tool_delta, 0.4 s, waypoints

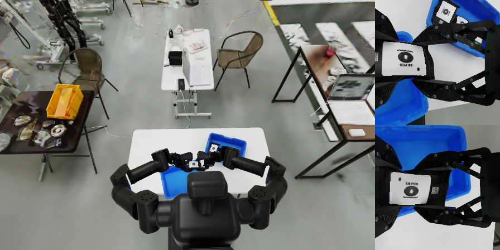R 39 1346 526, -58 82 6, -2 -9 100, 60. L -8 1350 526, 54 84 10, 4 9 -100, 63. Camera 1540, -2 84 54, 100 2 0

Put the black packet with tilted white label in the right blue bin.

R499502500499499500459 L504502500499500501525
